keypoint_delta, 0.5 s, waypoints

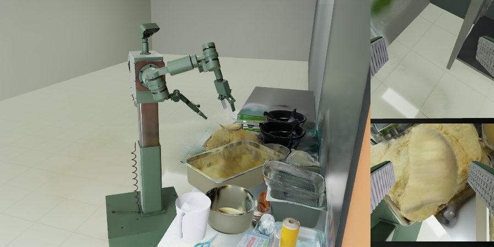R 290 645 2041, 33 93 18, 54 -3 -84, 75. L 171 914 2660, 71 68 18, 26 -2 -97, 85. Base. Head -47 45. Camera 948, 0 34 94, 100 0 0

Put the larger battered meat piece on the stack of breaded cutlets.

done
